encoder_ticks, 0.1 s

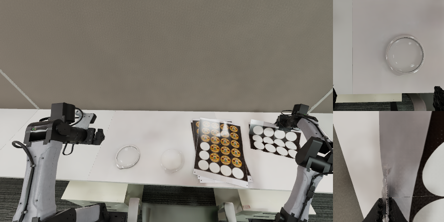R joints -26 142 126 -41 -8 79, 564 -643 85, 55 -11 -82, -80 19 -56, 8. L joints 12 77 100 -85 7 12, 275 440 324, 48 -1 -88, -3 -100 0, 94. Camera -55 75 856, 69 5 -73, 4 -100 -2
1755,3660,3484,1585,1952,2948,8,2180,2925,3185,1085,2123,2180,94

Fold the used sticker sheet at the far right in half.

1764,3665,3490,1624,1960,2960,0,2180,2925,3185,1085,2123,2180,94
